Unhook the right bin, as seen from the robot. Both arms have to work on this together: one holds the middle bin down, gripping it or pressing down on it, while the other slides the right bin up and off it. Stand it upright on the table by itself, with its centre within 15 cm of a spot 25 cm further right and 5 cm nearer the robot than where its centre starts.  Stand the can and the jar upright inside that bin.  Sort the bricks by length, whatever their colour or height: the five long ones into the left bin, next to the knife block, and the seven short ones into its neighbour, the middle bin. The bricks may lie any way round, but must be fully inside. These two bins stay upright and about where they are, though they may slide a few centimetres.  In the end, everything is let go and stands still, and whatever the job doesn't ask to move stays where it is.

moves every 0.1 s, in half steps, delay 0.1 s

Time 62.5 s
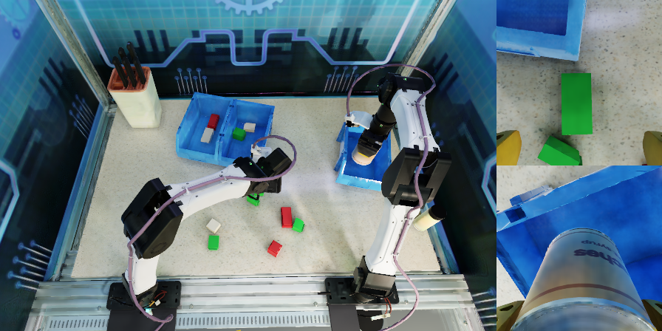C559 R597699389499600500554500584068 L511710364507586551600497492073

R516490493 L495552496500496511500
R516490493 L495550496500496511500
R514490493 L495548496500496511500
R514490493 L495548496500496511500
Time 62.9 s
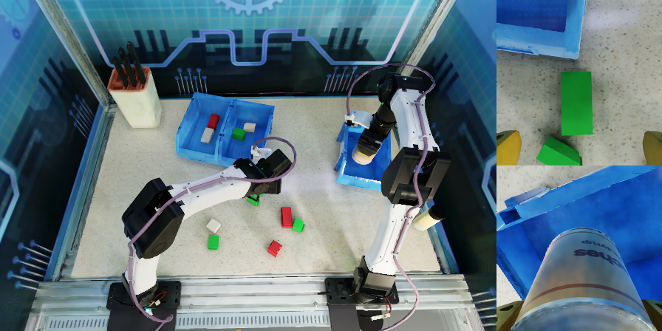C559 R598699389499600500554501584068 L512711364507585551600497492073

R512492492 L495544496498496510500
R509496495 L494526498500496506500
R503498497 L497508501
hold
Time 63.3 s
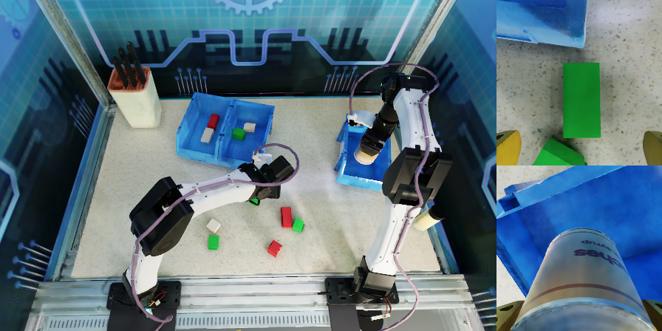C559 R599698388499600499553501585068 L511717363502586551600502494073

hold
hold
hold
hold
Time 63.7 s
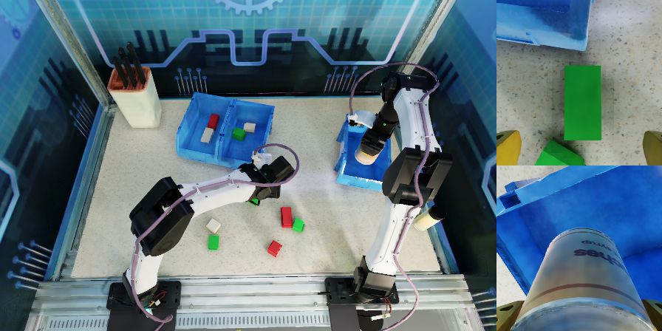C559 R599698388500600499553501585068 L511717363502586551600501494073

R503520514510500497490 L498522516498498499500
R509538527517502496490 L496546533497498497500
R508560523515502495490 L497566540
R506558522517500496490 L494574541
R504542521519500497490 L499562534
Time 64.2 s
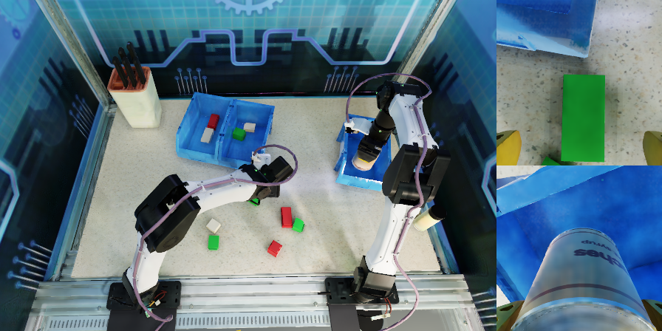C559 R599710387500600495553504584068 L510725367500586551600501497073

R503530519519500497490 L506546528497506497500
R504516517519502497490 L510532523497506497500
R503510514516502498490 L509528521497506497500
R503498514516500498490 L506522517496506499500
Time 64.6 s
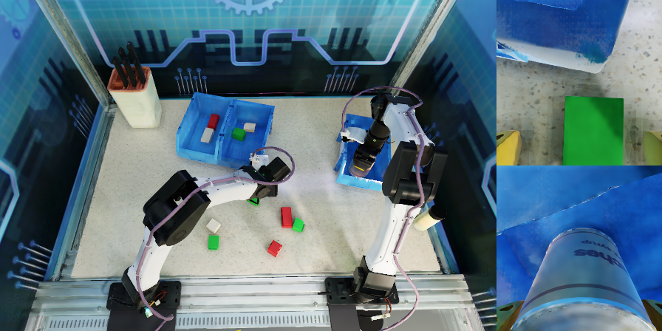C559 R599718387500600494553505584068 L510731371500586552600502498073

R504488512514500497490 L507514516496506499500
R503490514514500497490 L507508514497506497460
R503490514514502497490 L506506511494506498460
R503498514513502499490 L505506509494506498460
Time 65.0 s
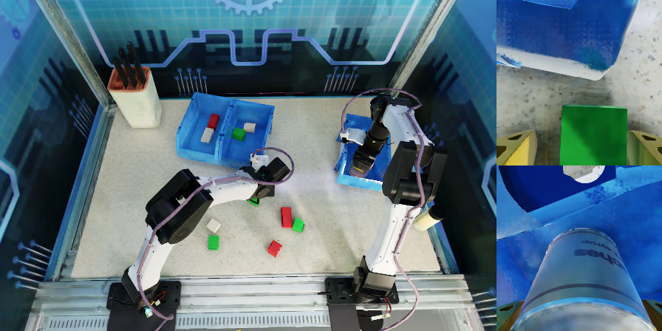C559 R599718386500600495553505585068 L510732372500585552600501498034

R503504514513502499490 L503506508494506500466
R502504512512502498490 L503506508494506500469
R503504510512502498490 L502506505494506500469
R503504510510502497520 L501506498496504500469
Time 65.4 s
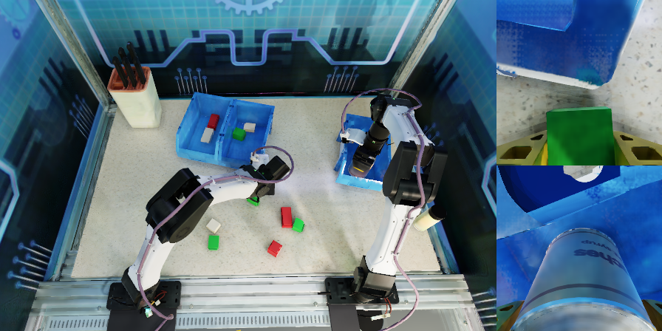C559 R599718386500600495553504585068 L510732373502586552600500496032

R503504510510502497520 L500506494
R500506504507502499518 L495488470496504505490
R500506496504502500500 L489472446494506509490
R497474486500500500500 L491442447495504507490
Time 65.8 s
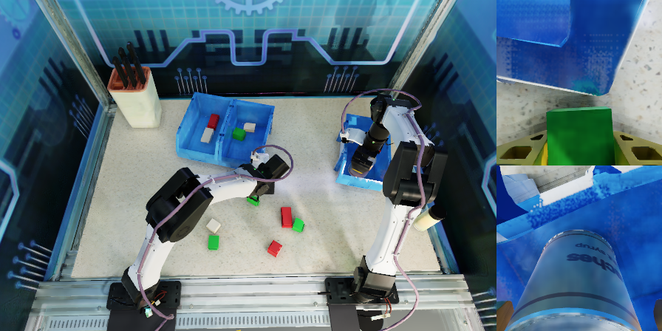C559 R599719387501600498553502585087 L510732373502586551600501496032

R496444479496500500500 L491414453498504506490
R483418478497498501500 L490392466
R473396481502496501500 L491376484
R458394475504496500500 L495368491506498496490
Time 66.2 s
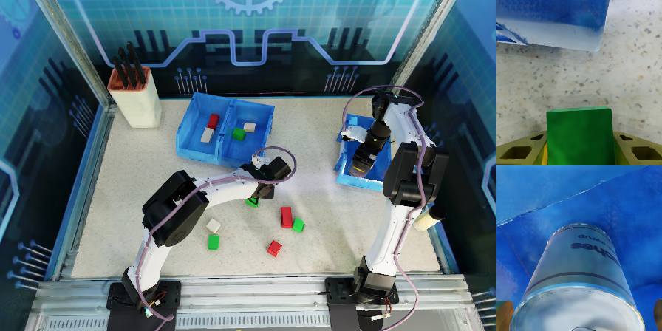C559 R599712387501600497553502585087 L509726367499588547600505492032

R444396467506498500500 L493372491
R429416463507498503500 L481378493499496497490
R424438463507502503500 L470382494496496499490
R420456464511504504495 L465380495
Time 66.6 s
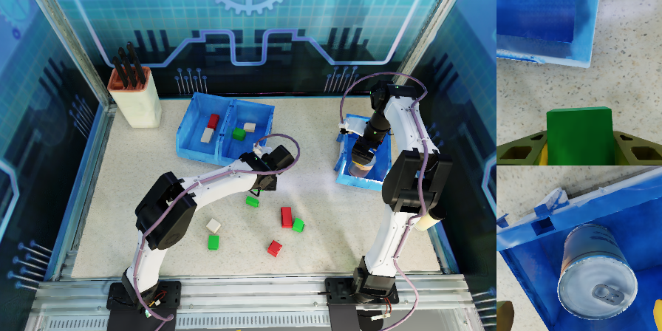C559 R591699385502600503550497587087 L510713368500589546600504492031

R416472462510506508495 L457378494498498499490
R413480463510506508489 L449382493499502497490
R412478473513506510491 L445386493
R409480475515506512480 L431408490498504499490
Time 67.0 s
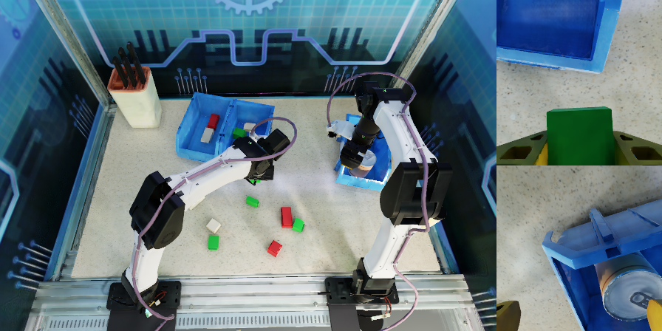C559 R579697378501600503549496587075 L505702369500590543600504493031

R408482476516508513484 L423428487498504499490
R406484476516508515491 L422442490499506497490
R405486475516508515500 L421452492501508496490
R406486476516508515500 L428462493501508496490
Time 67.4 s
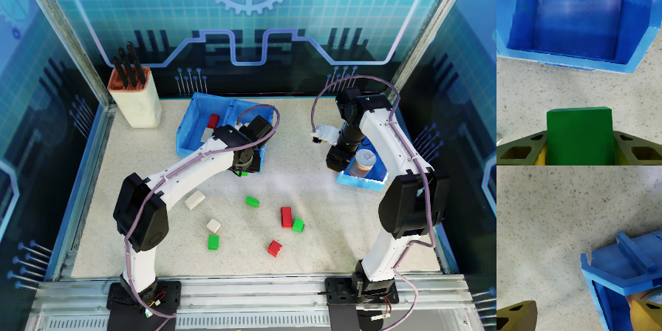C559 R567695372499600506549495587058 L494696371501592540600503492031

R405490475513508516500 L425472494501508498490
R405490475513508516500 L423476498501510496490
R406492476512508518500 L425478500504510495490
R405494473512508520500 L425478505504510495490
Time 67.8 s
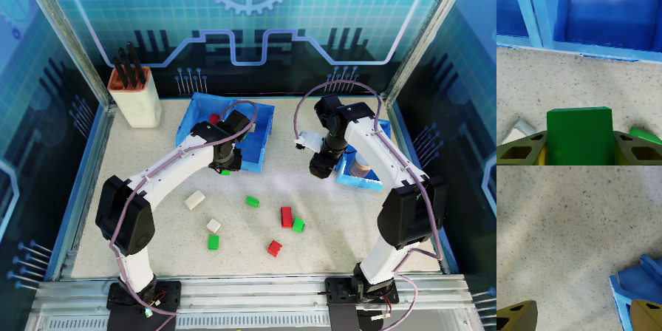C559 R554695367497600509549494587058 L481697371500594535599504490031

R403496474512510520500 L430480509507510494490
R405496475512508520500 L434482508507510494490
R402500476511508522500 L436496509501510496490
R404504477509508521500 L438506514499510497490
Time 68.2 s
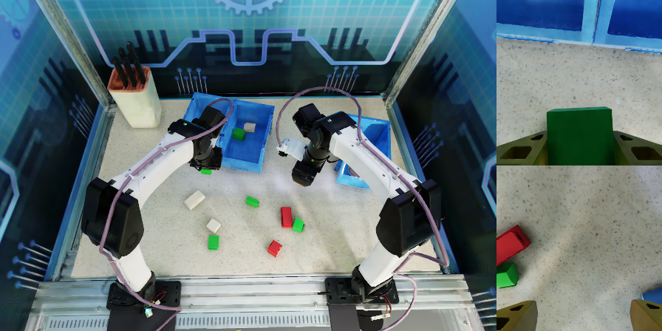C559 R541697361493599511549493587058 L468700373501595530599503488031

R402504476508508523500 L439516517496512499490
R401512478506508522500 L446518522494512498490
R400524480504508521500 L457518528490512498490
R402532480503508520500 L466516532487512499490
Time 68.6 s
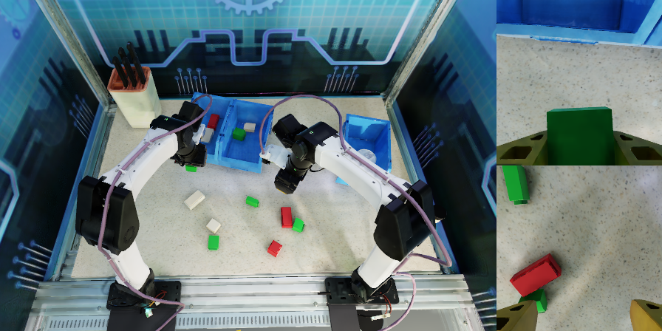C559 R528699357488598514550494587058 L457704376501597525599503485031

R397538487504510523500 L489502554492514499490
R399544494505512526500 L504490560494514500490
R420536500504510523500 L512486541496512500490
R439540502502508518500 L512484529498508499490
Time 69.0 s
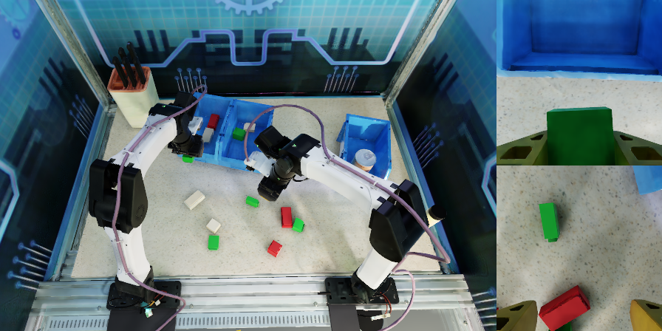C559 R517703354482597516552495585058 L456706389503597523598502480031

R454544501499506513500 L507480520500504500490
R461552495496504509500 L507474526
R465552490495502507500 L507476526503502499490
R466542493497502507500 L504482517503500499490
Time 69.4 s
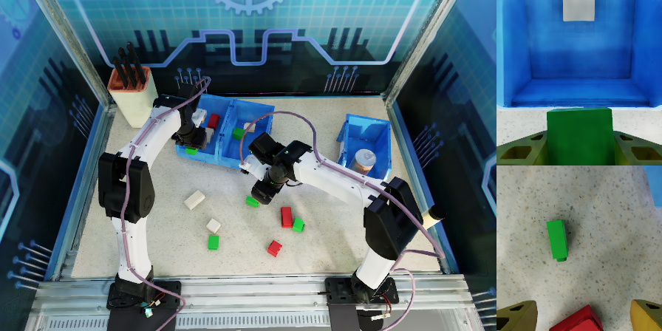C559 R514709353482597515554497584058 L458704395504597525597501478031

R468534494497502507500 L503484510
R470532494497502507500 L501484507
R473532493497502507500 L503482510503500499490
R475534492497502507500 L503484510
